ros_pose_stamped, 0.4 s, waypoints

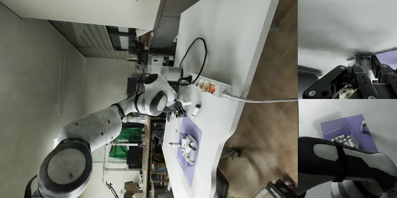R 738 -48 17, 31 69 -65, -90 43 3, 23. Camera 50 -497 308, 88 47 -10, -7 -9 -99
pose: {position: {x: 0.7381, y: -0.0484, z: 0.0167}, orientation: {x: -0.477, y: 0.773, z: 0.235, w: 0.345}}
gripper: {position: 0.0230}

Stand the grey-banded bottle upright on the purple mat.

pose: {position: {x: 0.7380, y: -0.0337, z: 0.0254}, orientation: {x: -0.486, y: 0.768, z: 0.240, w: 0.342}}
gripper: {position: 0.0000}
